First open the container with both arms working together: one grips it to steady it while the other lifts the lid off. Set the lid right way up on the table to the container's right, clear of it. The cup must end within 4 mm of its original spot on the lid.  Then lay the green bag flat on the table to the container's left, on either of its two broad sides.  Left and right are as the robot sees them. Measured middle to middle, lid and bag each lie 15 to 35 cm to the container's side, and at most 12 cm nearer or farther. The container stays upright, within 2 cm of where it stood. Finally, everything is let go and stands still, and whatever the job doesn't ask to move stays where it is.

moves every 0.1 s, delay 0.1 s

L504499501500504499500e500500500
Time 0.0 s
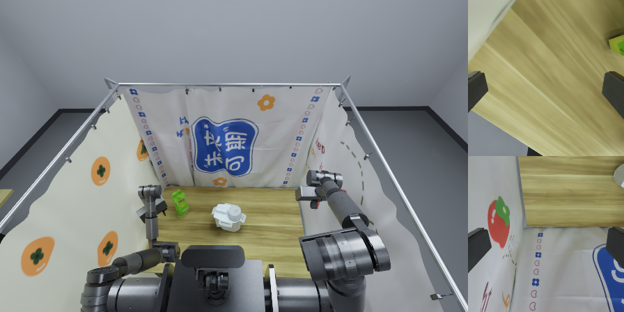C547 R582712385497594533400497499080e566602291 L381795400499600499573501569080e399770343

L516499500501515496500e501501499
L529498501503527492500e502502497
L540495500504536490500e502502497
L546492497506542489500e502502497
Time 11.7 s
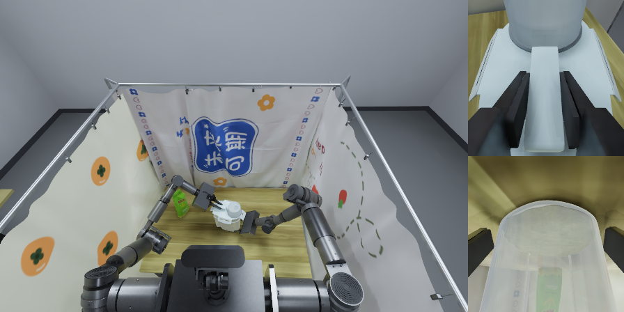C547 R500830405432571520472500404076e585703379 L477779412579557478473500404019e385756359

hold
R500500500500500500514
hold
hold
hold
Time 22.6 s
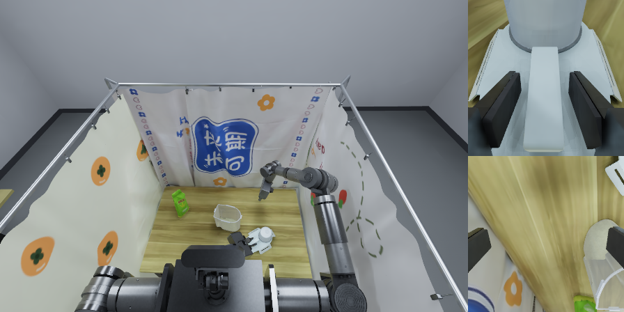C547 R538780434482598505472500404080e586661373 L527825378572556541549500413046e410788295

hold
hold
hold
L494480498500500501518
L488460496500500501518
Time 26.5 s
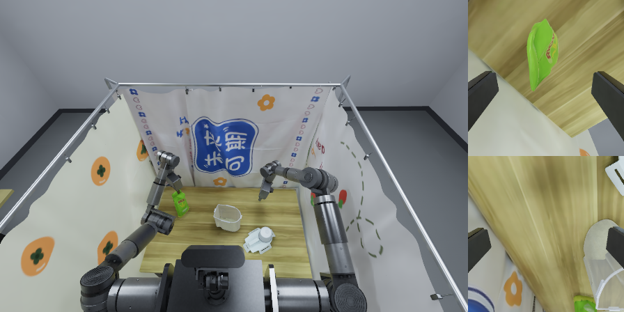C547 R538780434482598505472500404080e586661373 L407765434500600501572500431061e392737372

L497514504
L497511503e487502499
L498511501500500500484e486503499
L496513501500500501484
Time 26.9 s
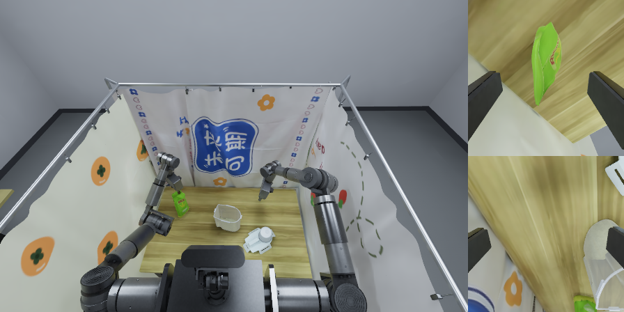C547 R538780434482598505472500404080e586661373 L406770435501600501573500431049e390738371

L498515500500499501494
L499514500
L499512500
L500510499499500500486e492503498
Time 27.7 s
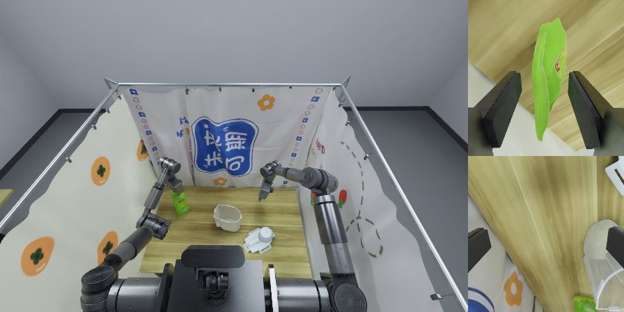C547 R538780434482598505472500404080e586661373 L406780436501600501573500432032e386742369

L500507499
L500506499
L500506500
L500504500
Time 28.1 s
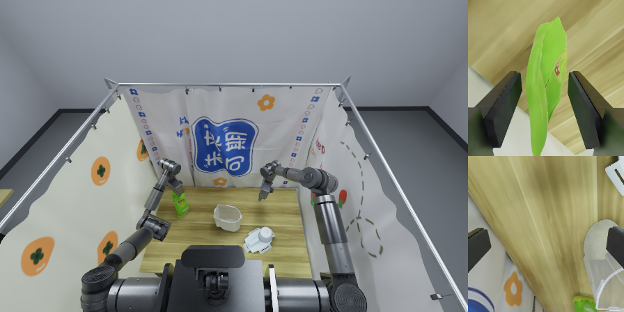C547 R538780434482598505472500404080e586661373 L406782435501600501573500432032e386744368

L499502500500500500469
L499501500500500500469
L500500499500500500489
L500500499500500500493
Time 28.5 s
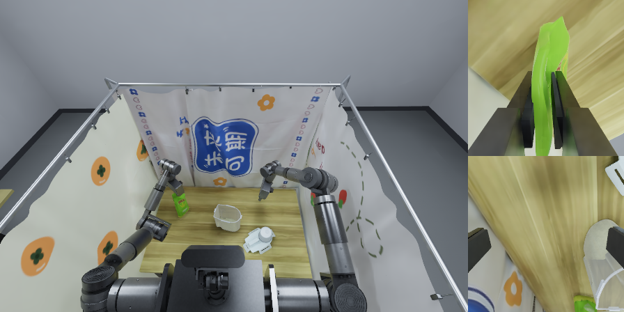C547 R538780434482598505472500404080e586661373 L406783435501600501573500432008e386744368

L500501500500500500493
L500500500500500500494
L500490500
L500480500
L500486501
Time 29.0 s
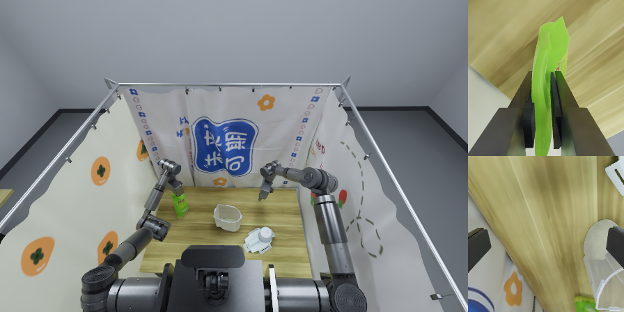C547 R538780434482598505472500404080e586661373 L405780435500600500573500432008e386743369

L501495502
hold
hold
L506498500502504504494
L511497499505508507494
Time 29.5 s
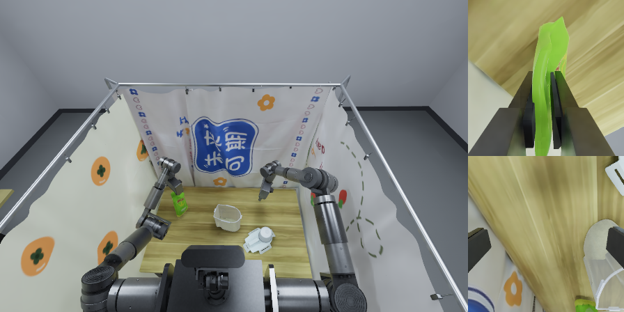C547 R538780434482598505472500404080e586661373 L406778435499600501572501431007e386742369

L512497499505508506494
L511499497505509507494
L512499496506512509494
L508500498504507505494
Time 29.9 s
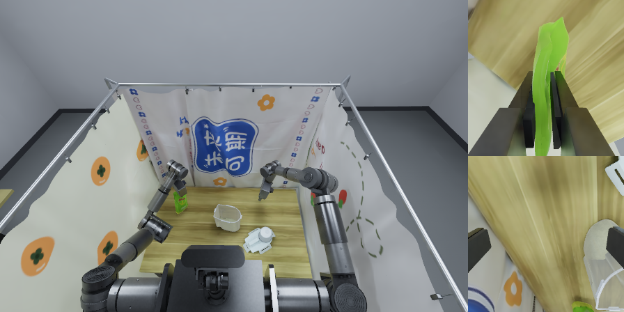C547 R538780434482598505472500404080e586661373 L411776435487599512559517421007e388744368

L507502497505507505494e492506497
L508501495507512507494e490509495
L506503493508513508494
L506506491509512508494
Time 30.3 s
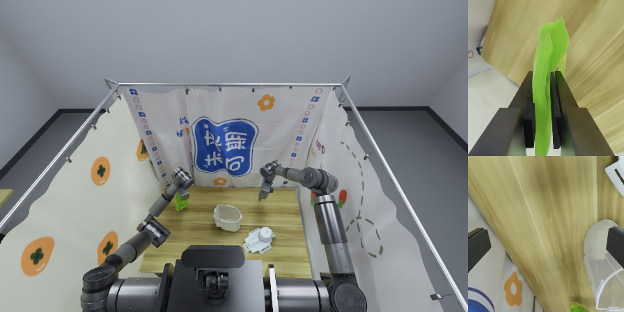C547 R538780434482598505472500404080e586661373 L414776433481595524545530416007e385749366

L505508489509513507494
L503510488509513506494
L500507492505507504494
L499508492504505503494
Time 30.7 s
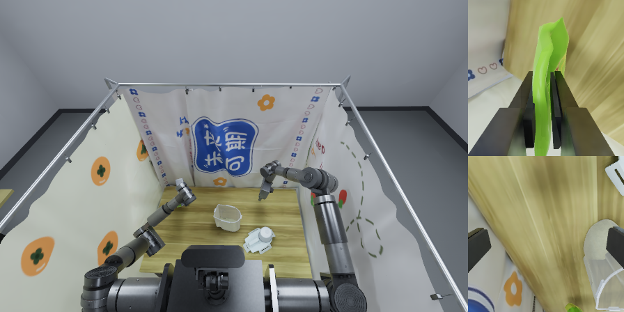C547 R538780434482598505472500404080e586661373 L416779429478590537529543414007e380755361

L500508492507507504494
L499511490507507505494
L499511490506506504494
L499512490506505503494
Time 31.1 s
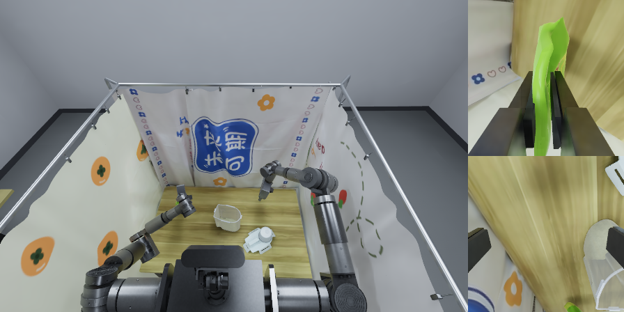C547 R538780434482598505472500404080e586661373 L416782426477585548519552417007e376760356

L498512490507505503494e496522476
L498510491505504503494e502522476
L502514489503502502494
L502512491505502502494
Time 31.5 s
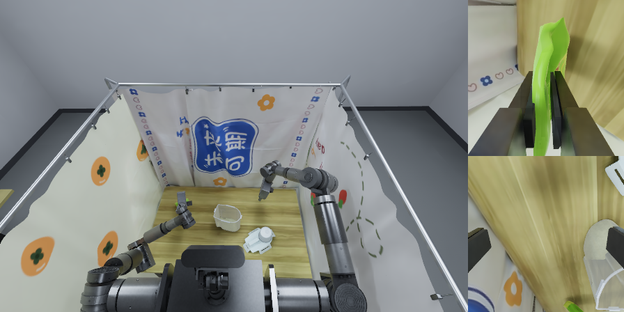C547 R538780434482598505472500404080e586661373 L416786423477578558510562422007e373768346

L500512490505503502494e501520474
L499511491504502502494e507521473
L503513489502500501514
L504512490503501501500
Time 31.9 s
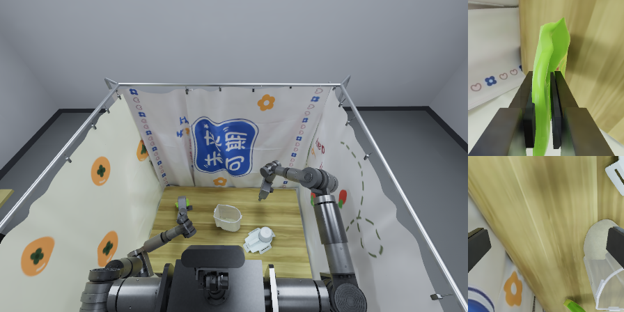C547 R538780434482598505472500404080e586661373 L416790419476573564507567426016e374775338

L503512491503501501493e508517474
L501511492502500501489e514518473
L504513490500499500504
L504512489500500500505
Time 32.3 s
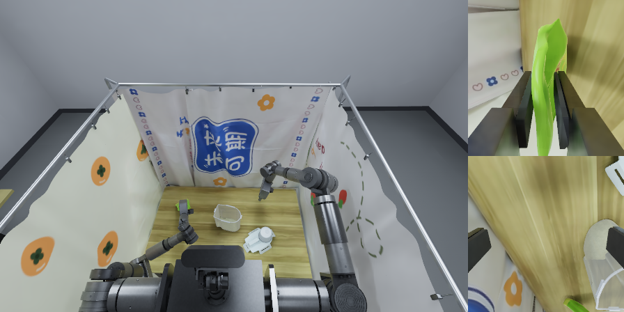C547 R538780434482598505472500404080e586661373 L417793417476570567506570429014e376779330

L504511490e511512476
L503509492501500501500e515513475
L505511490500499500507
L504512490500500500507
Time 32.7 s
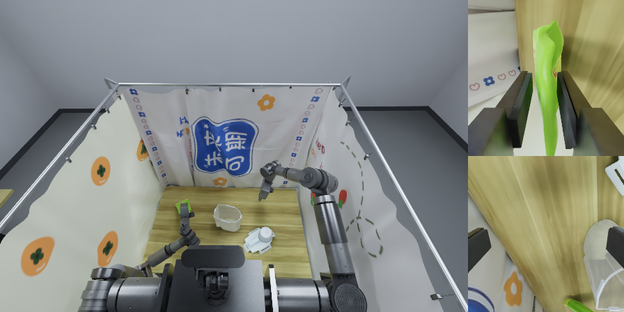C547 R538780434482598505472500404080e586661373 L419797413476569569505571430022e380784322

L504512490e509509476
L502510492e513510475
L504512491500500500506
L504512492501500500506
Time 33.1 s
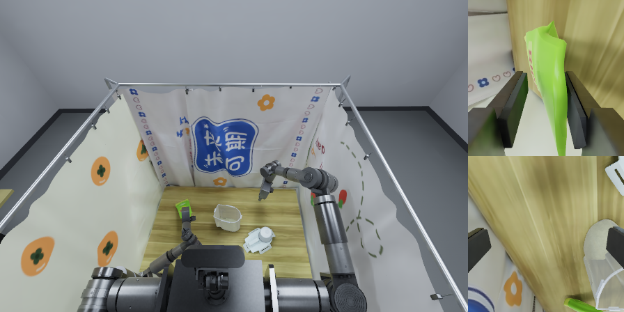C547 R538780434482598505472500404080e586661373 L420801410476568569505572431026e383786315

L503512492e507506479
L502510493e511506478
L503512492500500500507
L503513492501500501507
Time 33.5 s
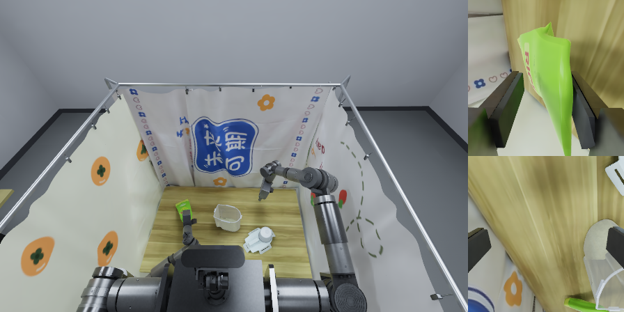C547 R538780434482598505472500404080e586661373 L422805408476567570505573432032e385788308

L502514492
L502511494e508504481
L501511495501500500507e510504478
L502515493501499500507
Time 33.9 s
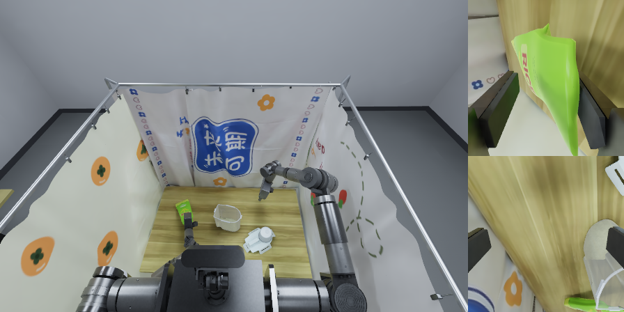C547 R538780434482598505472500404080e586661373 L423810406476565572504575434041e386789302

L502515493
L501511495
L501511496501500500506e503501486
L502513496501500500506e504502484
